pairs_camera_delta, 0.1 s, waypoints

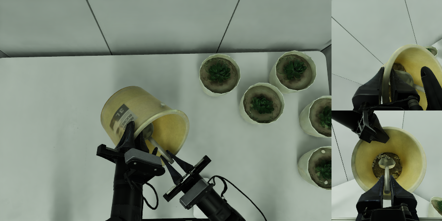R 4 114 810, -68 -72 10, 73 -68 7, 11. L -69 41 720, 5 -86 51, 81 33 49, 11. Camera 1146, 0 -16 -99

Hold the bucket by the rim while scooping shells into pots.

R: position x=-4 y=-4 z=+1 rotation rx=+3.9 ry=-3.1 rz=+0.5 grip=-11 | L: position x=+6 y=+1 z=-16 rotation rx=+5.7 ry=-6.5 rz=+1.5 grip=-11
